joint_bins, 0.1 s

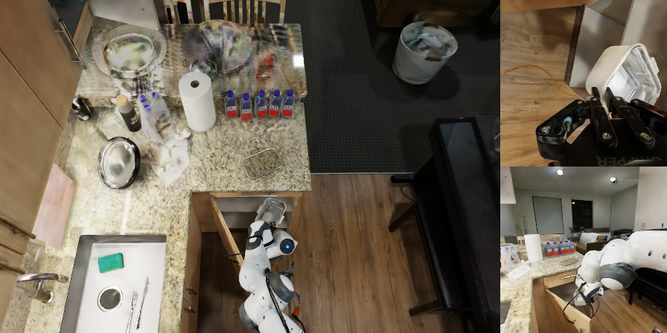R joints 42 80 -31 -83 119 161 6, 678 110 -288, 46 12 -88, 86 18 48, 11. Camera 105 257 1585, 46 -2 -89, -4 -100 1

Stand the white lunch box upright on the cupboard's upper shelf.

124 139 126 144 118 129 141 0
